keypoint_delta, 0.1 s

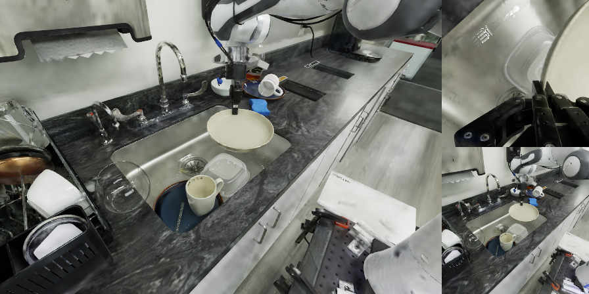R 74 398 674, 4 91 -41, 9 -41 -91, 4. Camera 463, 4 65 76, 100 -5 0

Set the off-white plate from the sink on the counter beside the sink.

R529496503492497495488501503
